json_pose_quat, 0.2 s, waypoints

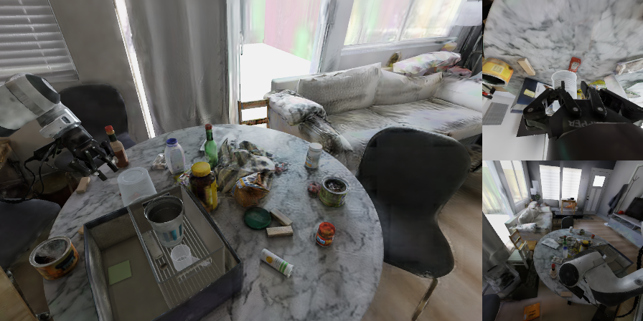R 476 171 104, 15 -57 -81, 97 25 0, 45. Camera 238 -521 584, 66 47 -59, 58 -82 0
{"arm": {"position": [0.476, 0.171, 0.104], "rotation": [0.243, 0.580, 0.754, -0.189], "gripper": 0.045}}

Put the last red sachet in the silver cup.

{"arm": {"position": [0.488, 0.179, 0.078], "rotation": [0.253, 0.602, 0.727, -0.210]}}
